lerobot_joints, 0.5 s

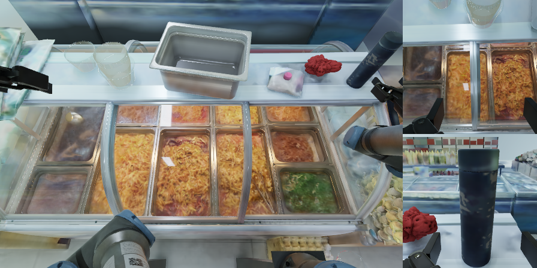R joints -119 -125 -116 50 119 -7, 594 -636 129, 99 0 -17, 0 -100 1, 87. L joints -46 -55 -110 -85 71 41, 376 365 323, 46 1 -89, -1 -100 -1, 87. Camera 72 3 665, 49 0 -87, 0 -100 0
{"right_j1.pos": -119.2, "right_j2.pos": -125.4, "right_j3.pos": -115.9, "right_j4.pos": 50.1, "right_j5.pos": 118.8, "right_j6.pos": -6.6, "right_grip.pos": 100, "left_j1.pos": -45.7, "left_j2.pos": -54.5, "left_j3.pos": -109.9, "left_j4.pos": -84.8, "left_j5.pos": 71.3, "left_j6.pos": 41.3, "left_grip.pos": 99}

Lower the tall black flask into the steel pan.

{"right_j1.pos": -117.4, "right_j2.pos": -128.2, "right_j3.pos": -111.5, "right_j4.pos": 48.7, "right_j5.pos": 117.0, "right_j6.pos": -6.0, "right_grip.pos": 100, "left_j1.pos": -45.7, "left_j2.pos": -54.5, "left_j3.pos": -109.9, "left_j4.pos": -84.8, "left_j5.pos": 71.3, "left_j6.pos": 41.3, "left_grip.pos": 99}
